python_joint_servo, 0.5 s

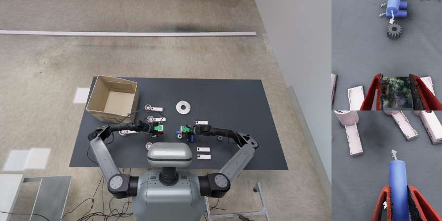R joints 17 126 -52 -19 -38 -8, 351 -117 126, 11 71 -70, 99 -16 -1, 19. L joints -20 139 -59 12 41 13, 355 38 135, -1 -72 -70, -100 1 1, 27. Camera 73 28 1246, 39 -2 -92, -1 -100 2
right.servo_j([0.302, 2.192, -0.901, -0.327, -0.668, -0.136])
right.gripper.move(0.019)
left.servo_j([-0.356, 2.431, -1.026, 0.215, 0.724, 0.233])
left.gripper.move(0.027)

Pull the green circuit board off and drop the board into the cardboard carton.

right.servo_j([0.132, 1.993, -0.703, -1.040, -0.686, 0.694])
right.gripper.move(0.000)
left.servo_j([-0.607, 2.194, -1.069, -0.243, 0.739, 0.525])
left.gripper.move(0.000)
